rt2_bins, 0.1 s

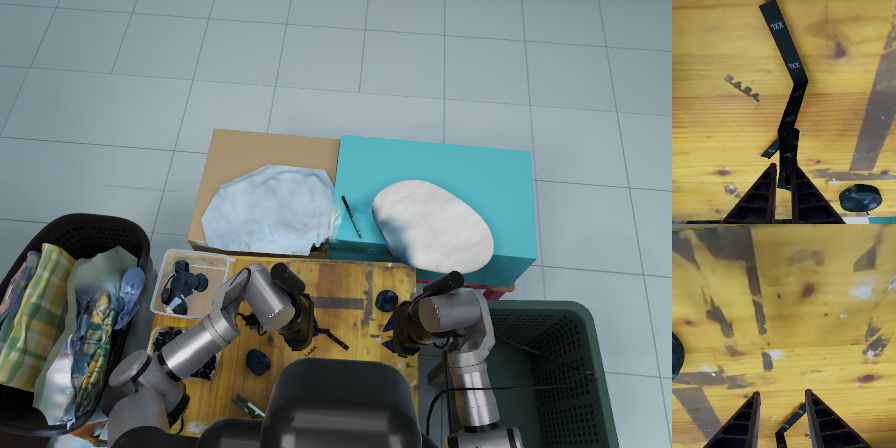R 328 -125 53, 1 32 -95, -100 3 -1, 30. L 328 43 78, 1 -26 -96, 100 1 1, 11. Camera 45 -21 1286, 42 2 -91, 6 -100 0

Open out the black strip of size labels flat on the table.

0 126 137 126 122 129 118 182 128 128 128 128 128 128 255
